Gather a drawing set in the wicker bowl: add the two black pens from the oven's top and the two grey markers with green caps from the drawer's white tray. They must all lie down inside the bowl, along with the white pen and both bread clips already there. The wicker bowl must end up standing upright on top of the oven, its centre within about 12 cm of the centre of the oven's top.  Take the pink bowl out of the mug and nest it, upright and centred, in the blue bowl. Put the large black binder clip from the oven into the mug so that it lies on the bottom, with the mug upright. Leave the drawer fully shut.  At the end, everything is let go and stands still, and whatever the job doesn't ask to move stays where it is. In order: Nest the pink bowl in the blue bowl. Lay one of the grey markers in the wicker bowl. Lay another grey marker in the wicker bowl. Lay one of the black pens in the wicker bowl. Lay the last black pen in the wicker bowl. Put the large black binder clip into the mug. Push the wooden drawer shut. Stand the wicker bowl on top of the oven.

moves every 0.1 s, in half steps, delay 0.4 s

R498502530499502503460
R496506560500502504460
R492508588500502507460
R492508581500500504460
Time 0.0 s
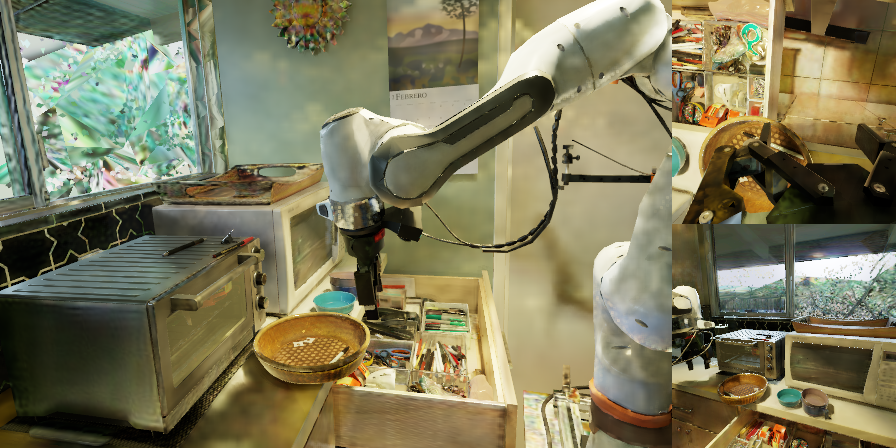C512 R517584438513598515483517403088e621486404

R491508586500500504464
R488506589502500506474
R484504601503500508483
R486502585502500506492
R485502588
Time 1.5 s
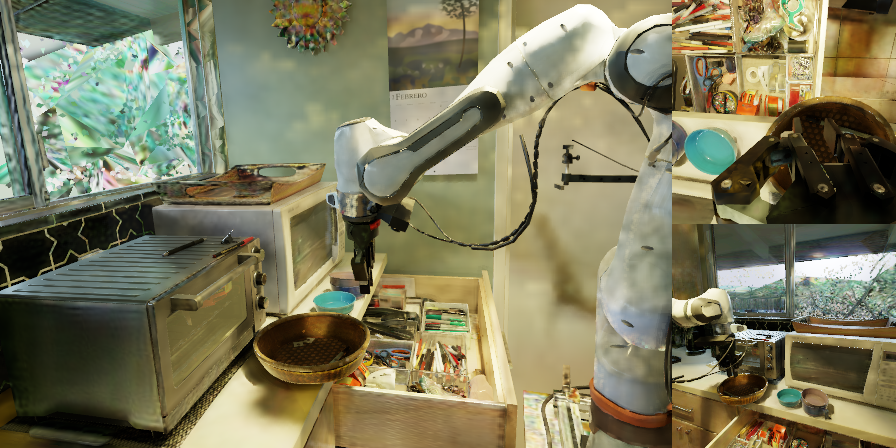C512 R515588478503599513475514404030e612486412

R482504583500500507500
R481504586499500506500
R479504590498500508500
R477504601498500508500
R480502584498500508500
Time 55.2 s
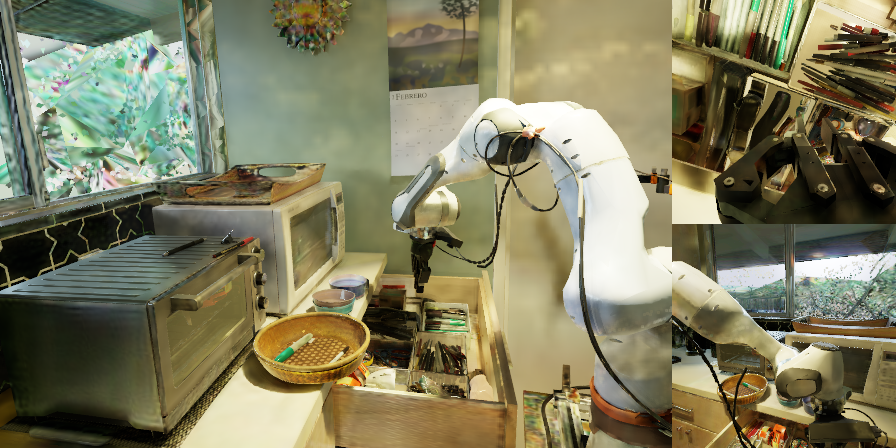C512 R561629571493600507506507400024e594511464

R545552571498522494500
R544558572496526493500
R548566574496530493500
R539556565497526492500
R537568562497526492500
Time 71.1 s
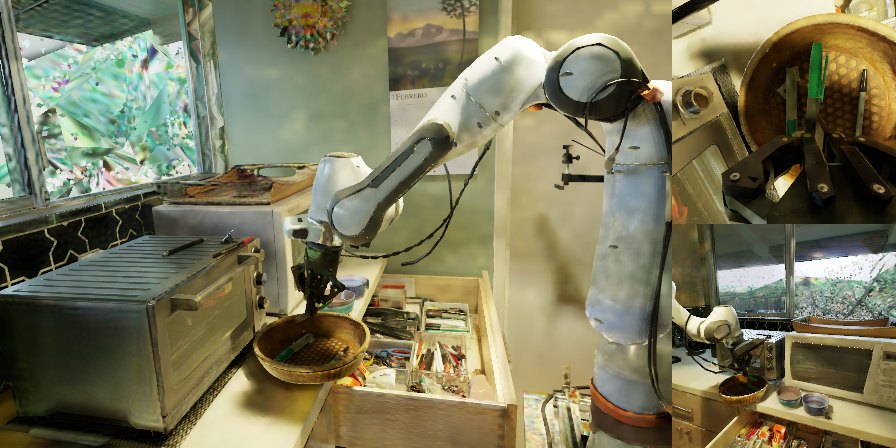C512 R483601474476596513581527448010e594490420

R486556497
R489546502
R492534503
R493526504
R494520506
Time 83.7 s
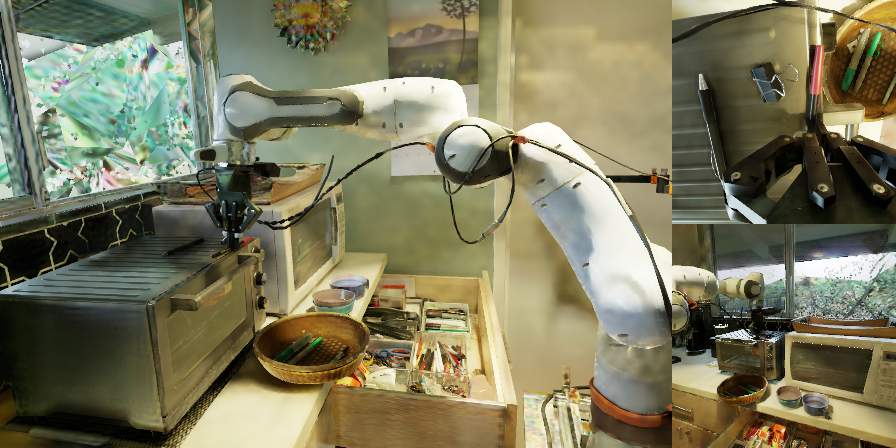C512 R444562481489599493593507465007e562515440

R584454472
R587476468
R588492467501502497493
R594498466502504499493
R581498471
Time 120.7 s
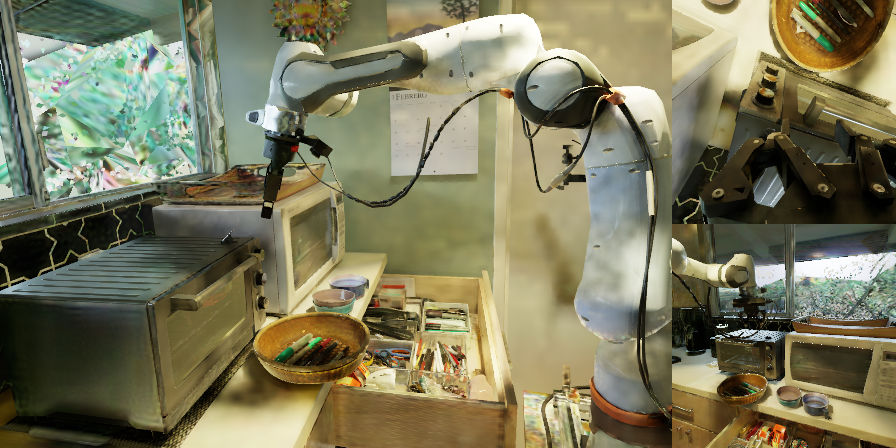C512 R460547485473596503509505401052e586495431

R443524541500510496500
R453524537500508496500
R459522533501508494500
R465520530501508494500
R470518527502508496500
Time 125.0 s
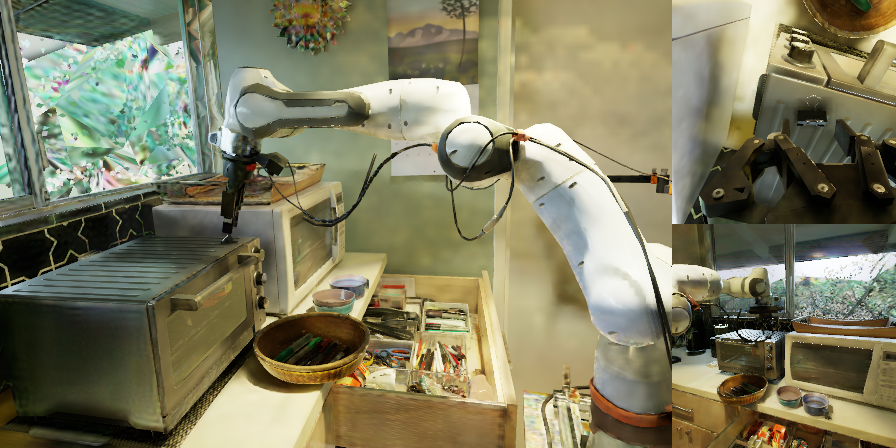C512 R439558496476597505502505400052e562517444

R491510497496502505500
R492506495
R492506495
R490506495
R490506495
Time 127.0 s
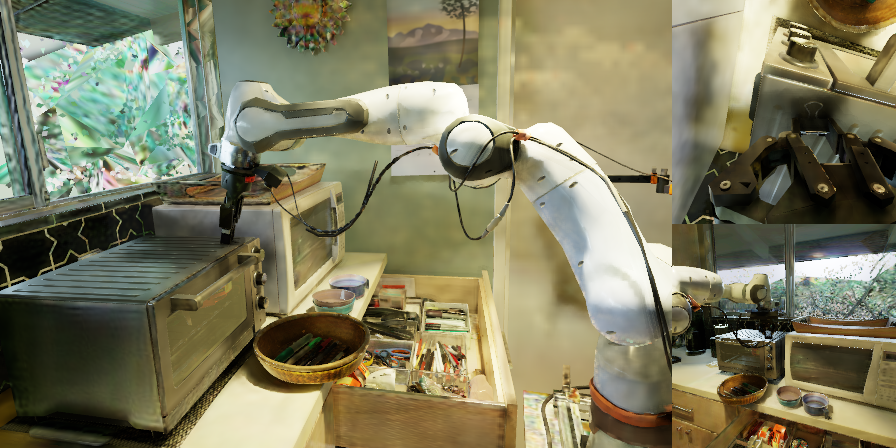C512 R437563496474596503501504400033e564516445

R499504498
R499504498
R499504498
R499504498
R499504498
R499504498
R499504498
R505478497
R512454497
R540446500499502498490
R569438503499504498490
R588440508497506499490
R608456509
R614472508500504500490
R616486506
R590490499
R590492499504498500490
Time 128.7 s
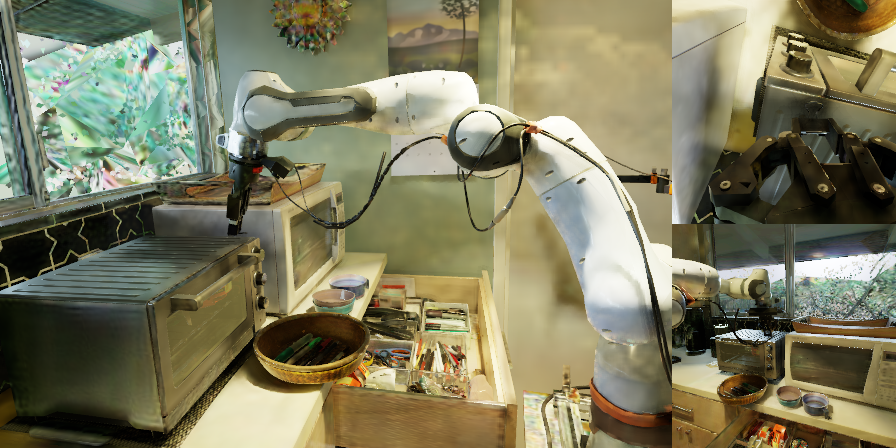C512 R445557497474597502498502400033e569510443

R592492498
R599492503504498502490
R579488501
R580490510
R582492516504498502490
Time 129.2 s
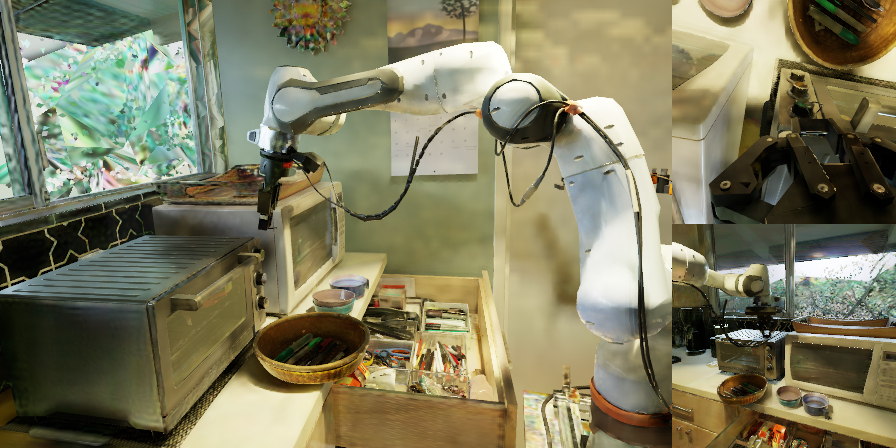C512 R461558499475597502494501400033e582499438

R589498524
R570492520505496504490
R563498528505496504490
R560504535505496504490
R564512547505498504490
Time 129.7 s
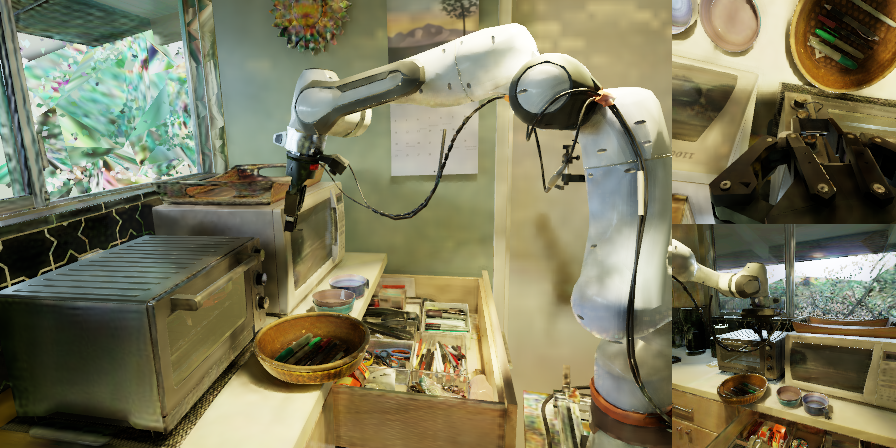C512 R477560501476597502491500400033e591493432

R548504538505496504490
R539508546505496504490
R531512552505496504490
R531518563503496505490
R521510551502494503490
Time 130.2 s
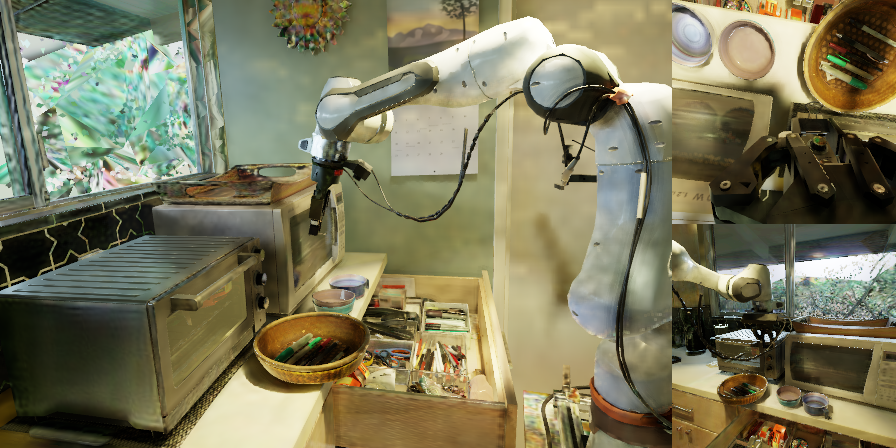C512 R489565509476597503488500401033e595491429

R514514560502494503490
R509520566503494505490
R509526577503494505490
R503518564503494505490
R504520569502494503490
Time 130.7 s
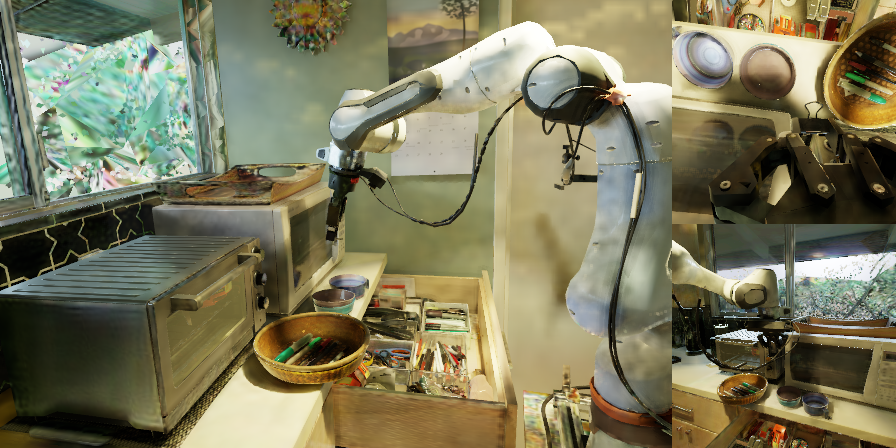C512 R497571518476597504485500401033e596491431

R504520573502494503490
R506522584503494505490
R499512572503494505490
R499514577503494505490
R500516581503494505490
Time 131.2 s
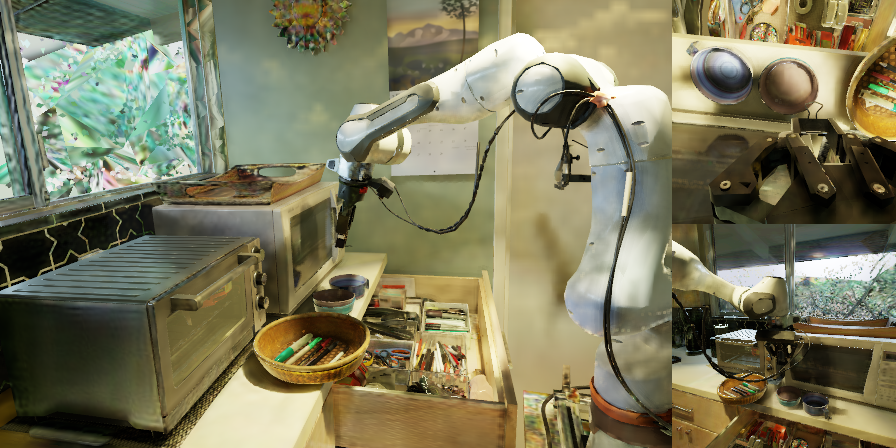C512 R503579527477597504483500401033e595493436

R505522589503494505490
R499514577502494503490
R499520579502494503490
R498524582503494505490
R501530590505494504490
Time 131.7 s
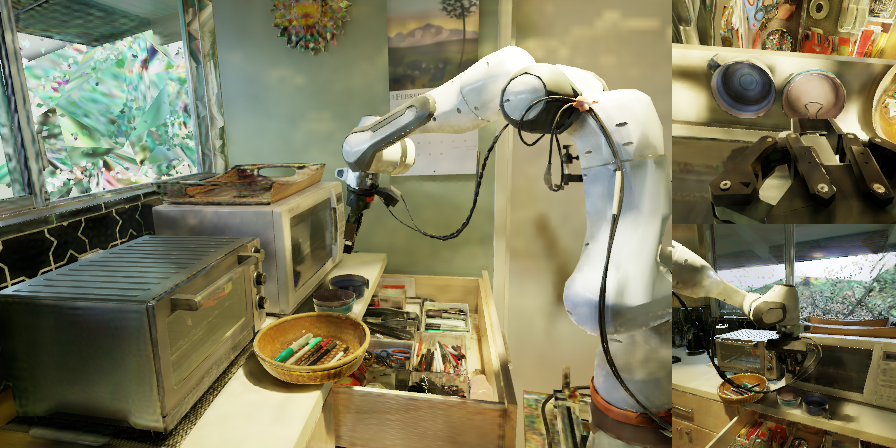C512 R508586538476597504481499402033e594497443

R496520576505494504490
R492532572504494502490
R485542569504494502490
R482548568504494502490
R475562561507492503490
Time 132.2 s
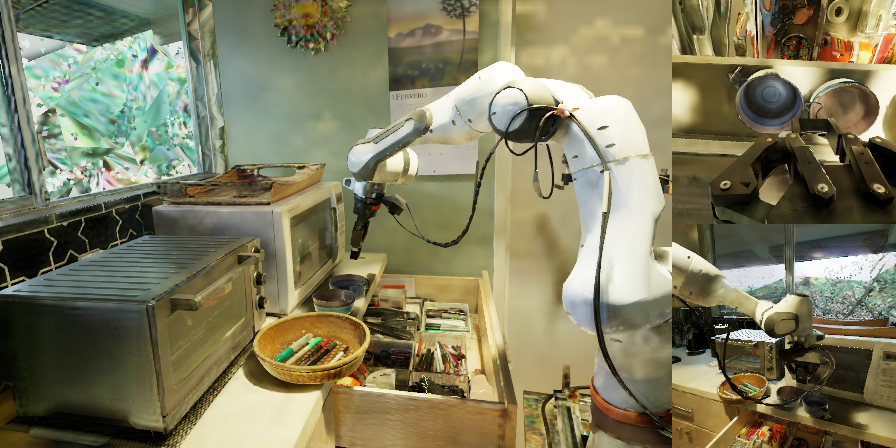C512 R512594549476597504479498402033e593501451

R469570555507492503490
R466562548506490501490
R464554540506490501490
R462544536507490500490
R462534534507490500490
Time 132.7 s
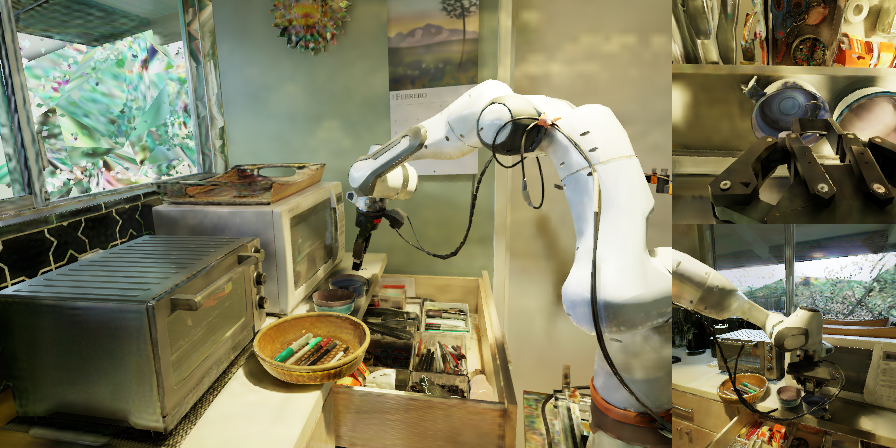C512 R512607556475597503477497403033e591508458

R466526532507490500490
R470520531507492500490
R474512531507492500490
R479508530509492499490
R481506529509492499490
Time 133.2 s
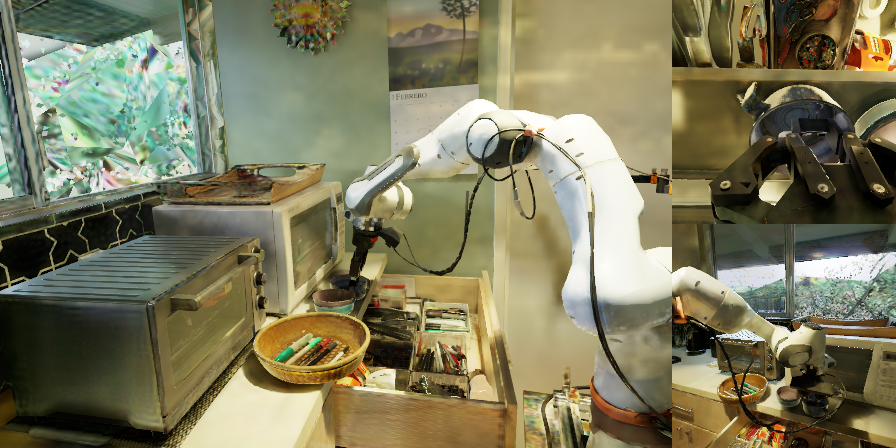C512 R509618557475597502478496403033e588513463

R482498528507492500490
R483498525507492500490
R484498527507492500490
R484498527507492500490
R483500525507492500490
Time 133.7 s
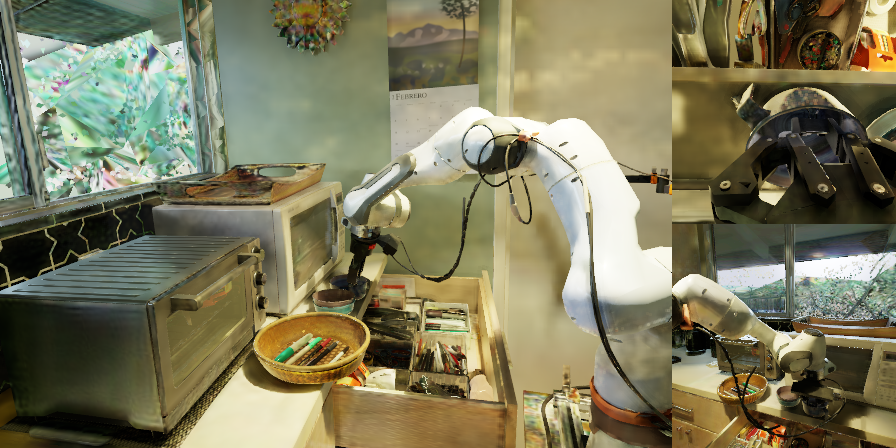C512 R508623558475597502478497403033e587516465

R483496525507492500490
R483494525507492500490
R485494524507492500490
R485494524507492500490
R485494524507492500490
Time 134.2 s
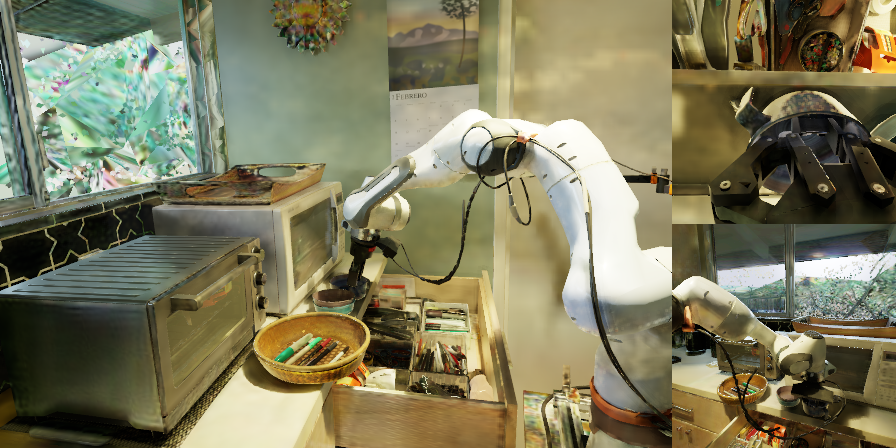C512 R507624558474597503478497403033e586517466

R484494522506492498490
R485494521506492498490
R489494516504494500490
R495496510
R500496504
R503496501
R502496496
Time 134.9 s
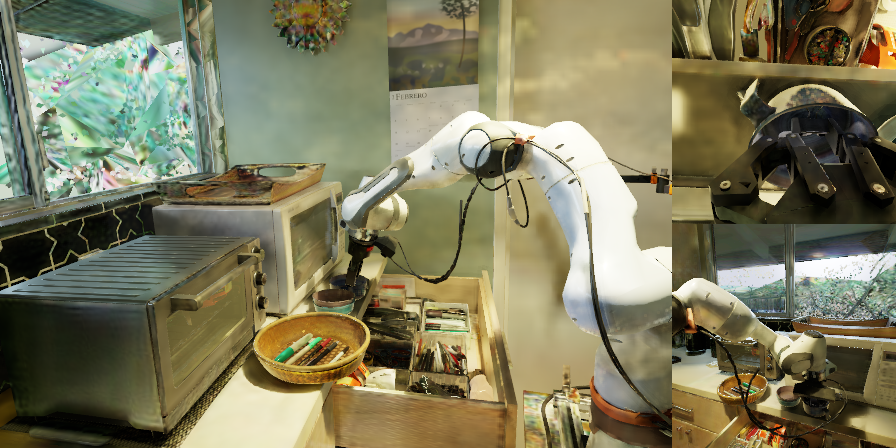C512 R505624561474597505481500402033e586518466

R503498493
R503498493
R503498493
R503498493
R501498494
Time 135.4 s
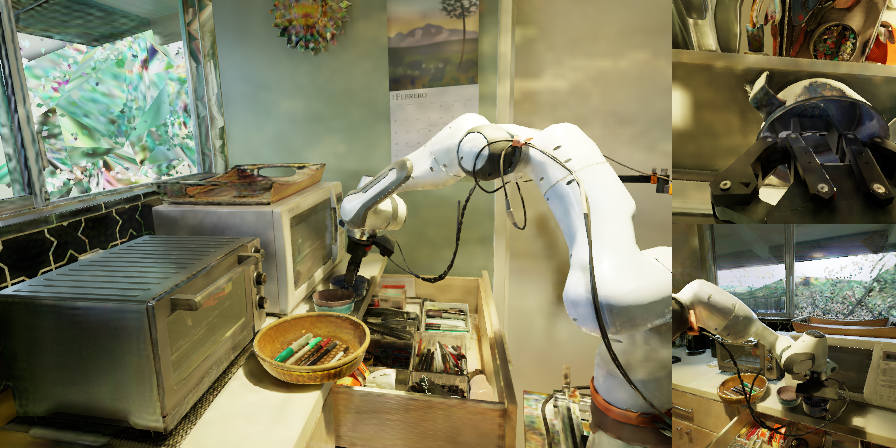C512 R505624562474596506481501402033e585519467

R502496496
R502496496
R502496496
R502496496
R502496496
R502498496
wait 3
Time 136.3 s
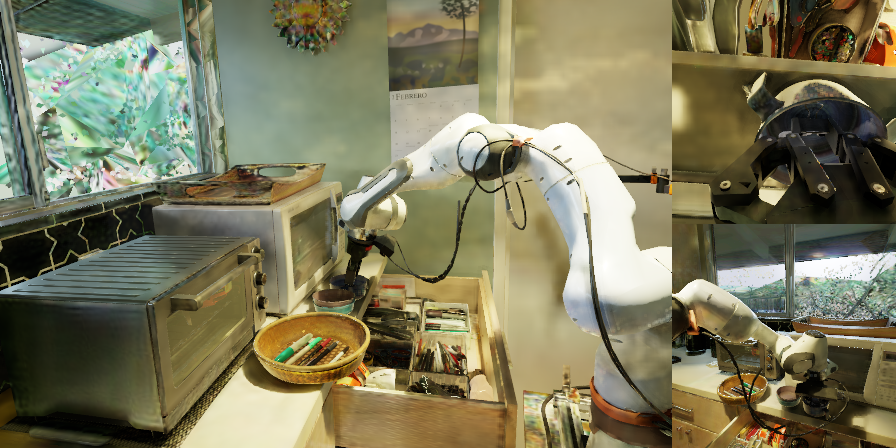C512 R505624562474597505482500402033e585519467

hold
hold
hold
hold
hold
hold
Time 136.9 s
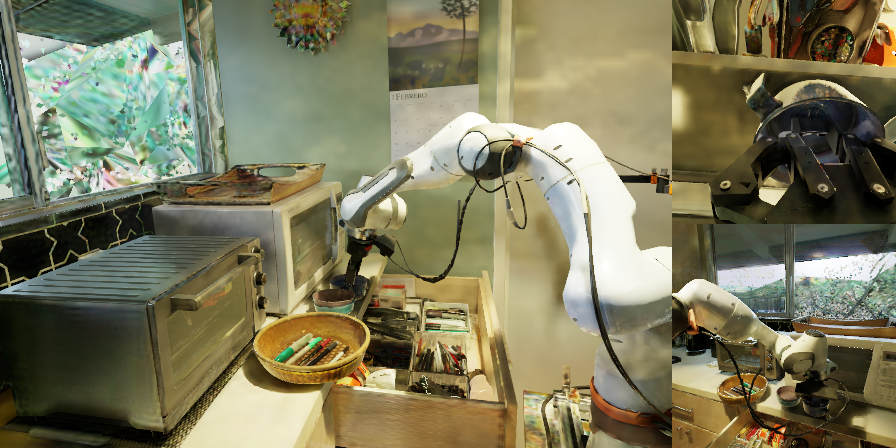C512 R505624561475597505482500402033e585519467

hold
R499500503500502500514
R499500503500502500511
R498500501500502500511
hold
hold
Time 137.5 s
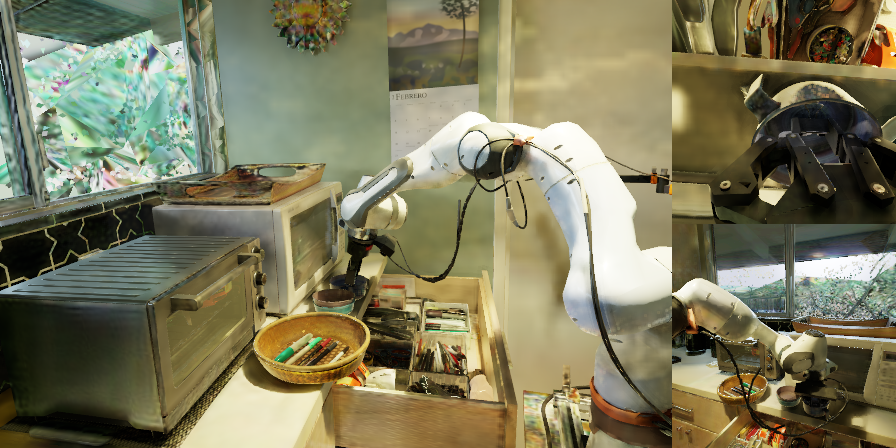C512 R506624561475597505482500402033e585518467

hold
hold
hold
hold
hold
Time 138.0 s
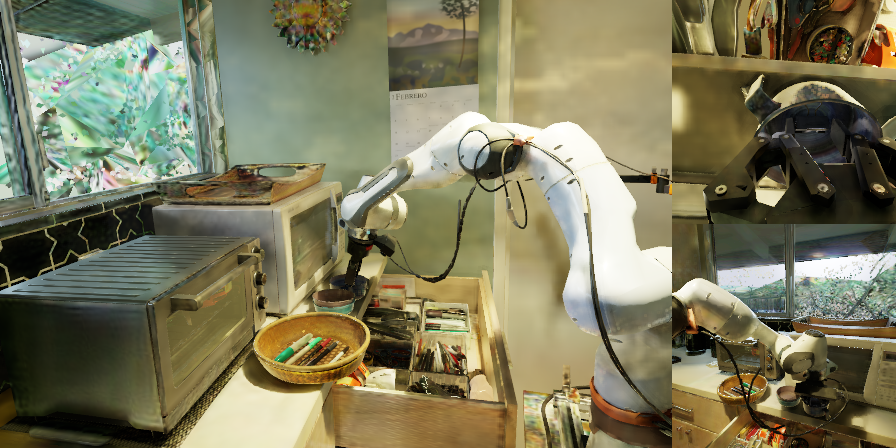C512 R506624561475597505481500402045e585518466

hold
R506472501
R512446500
R532408494500500504500
R552380485500500507500
R578402474498500508460
R594434461498498508460
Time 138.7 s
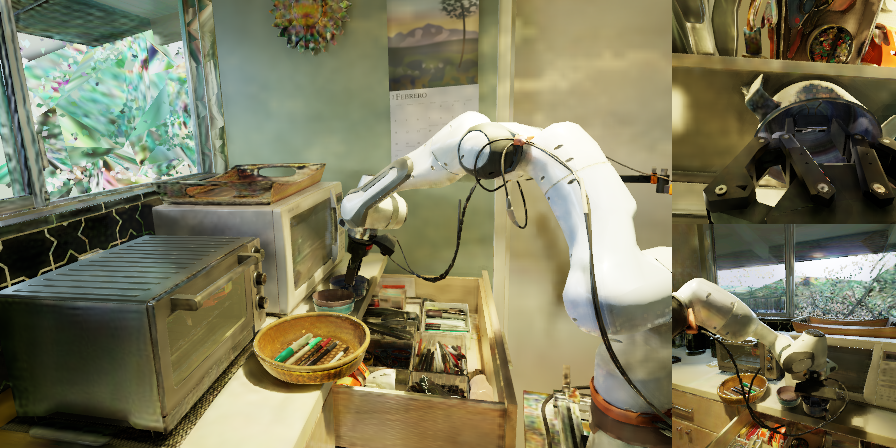C512 R506621562474597506481501402045e587516465

R601468454497496509460
R575492457497494507469
R572504464500494507478
R571508466503494508488
R581510467502496511500
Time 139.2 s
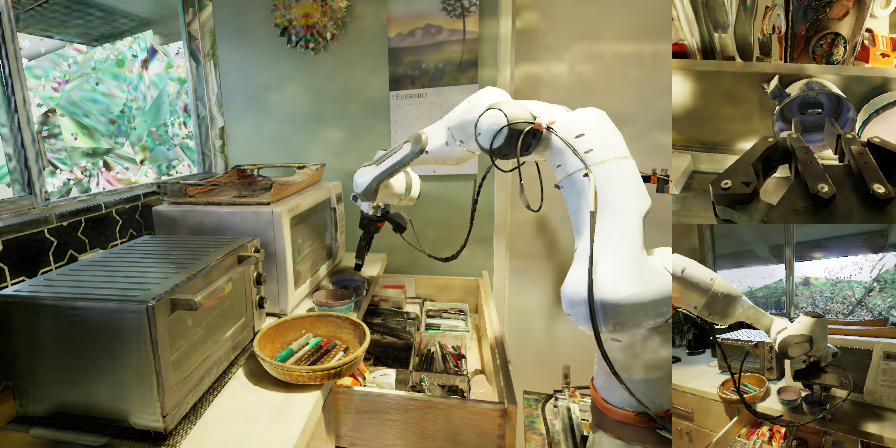C512 R518605561471595508478501403022e593507459

R565506472503496508500
R569504475503496508500
R571504474503496508500
R579508471504496509500
R563506476504496507500
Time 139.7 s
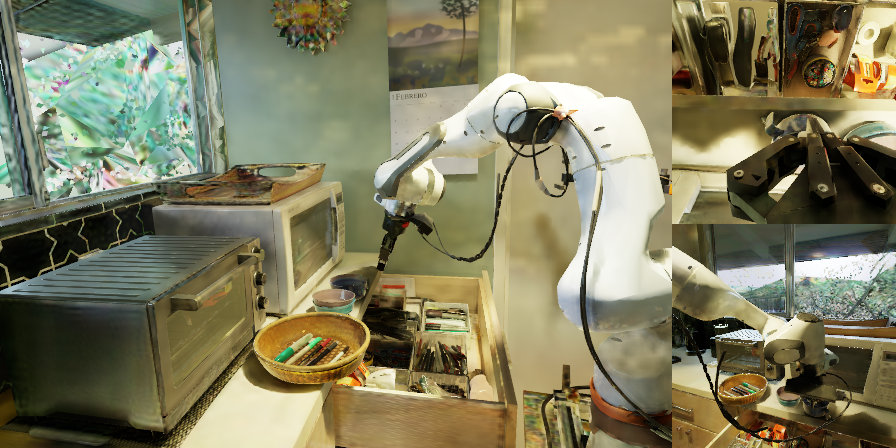C512 R533606557468595507477499403000e600501453

R566506477504496507500
R569506477505496508500
R579506475506496510500
R564504481505496508500
R568504480504496507500
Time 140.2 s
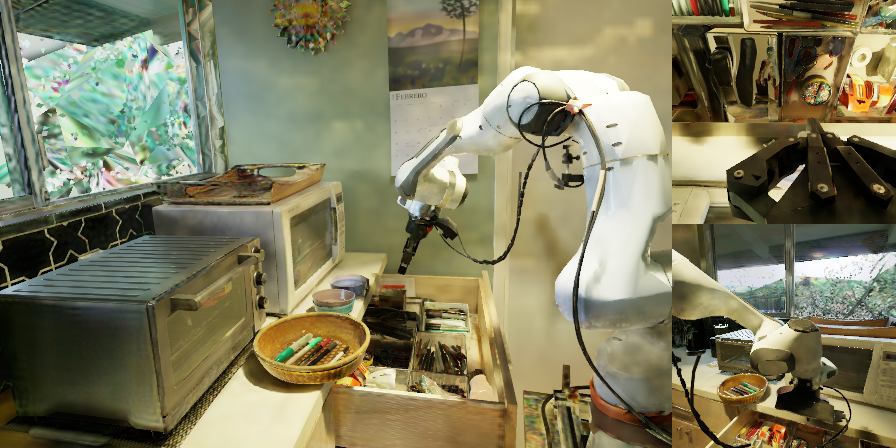C512 R547608553466594507477499403000e604497448

R571504481505496508500
R580508480505496508500
R566504484506496506500
R570504483506496506500
R572504482505496508500
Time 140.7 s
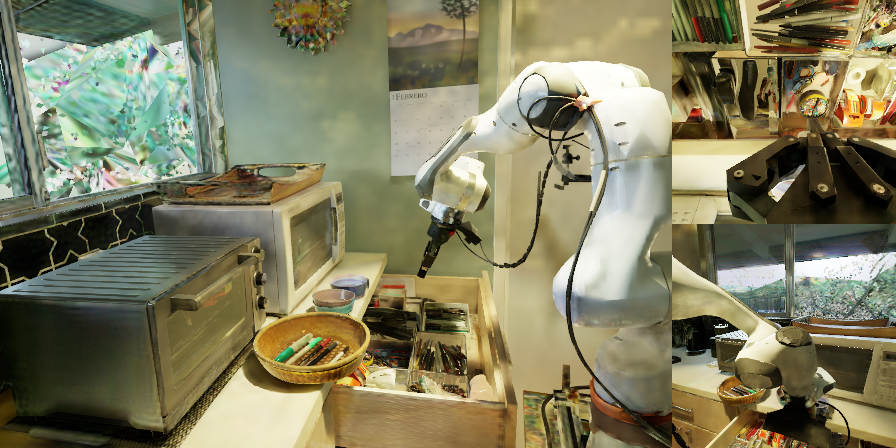C512 R560610550463592507476498403000e608494444

R580506480505496508500
R566504484504496507500
R566502481504496507500
R568502480504496509500
R578502476504494509500
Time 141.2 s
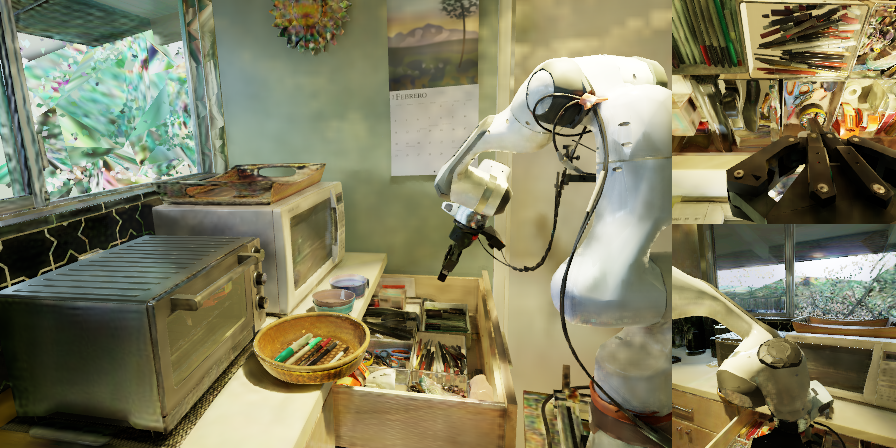C512 R575613547460591509476499403000e611492441

R562500482504494509500
R565500482504494509500
R565500482504496509500
R575502480505496511500
R559500484504496509500
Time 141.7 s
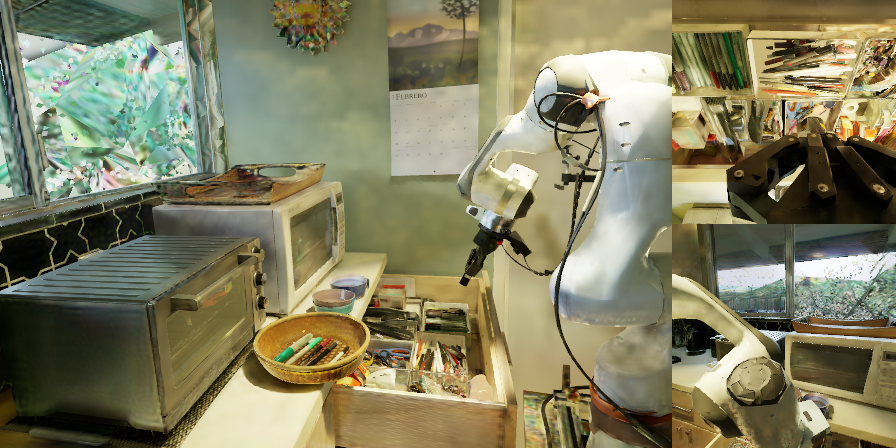C512 R590616544458590510475500403000e614492439

R563502483505496511500
R566504484505494511500
R575506483505494511500
R559504488504496509500
R558516491505496511500
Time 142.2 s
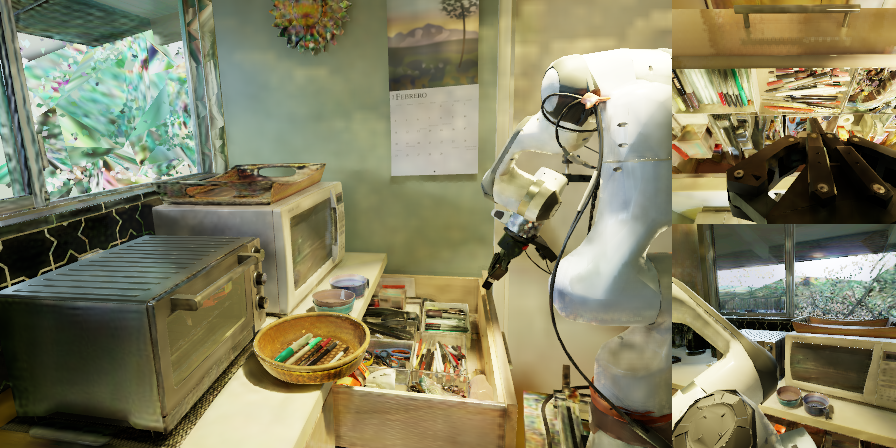C512 R603618541456589511474499403000e617491438

R557530492505496511500
R564544492506496513500
R550538496505496511500
R543554501504496509500
R534566504504494507500
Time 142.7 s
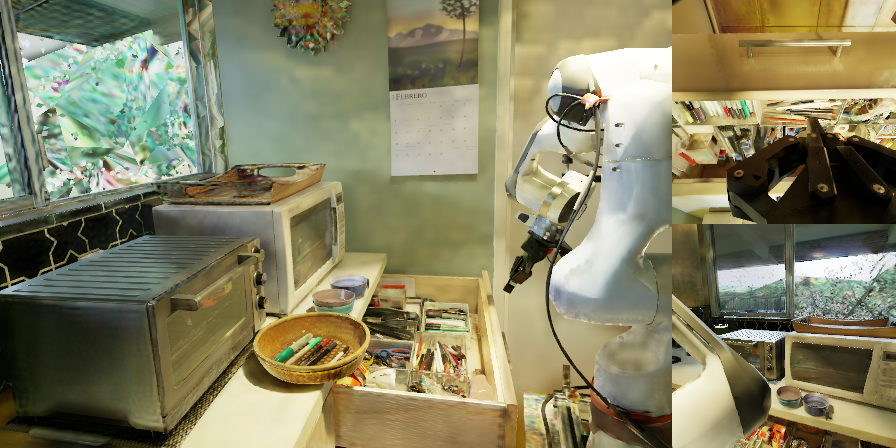C512 R616620537453587512474499404000e620492438

R534578509504494507500
R529564515506496506500
R523574521507496503500
R516582525507496503500
R512594526507496503500
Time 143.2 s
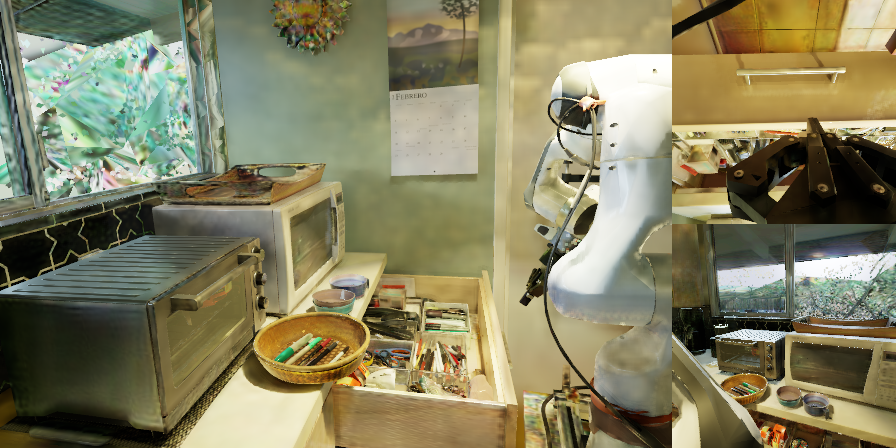C512 R625629533450586511474498403000e624494444

R507578526507496503500
R506584527507496503500
R502588529508498502500
R501594531508498502500
R499580529507498500500
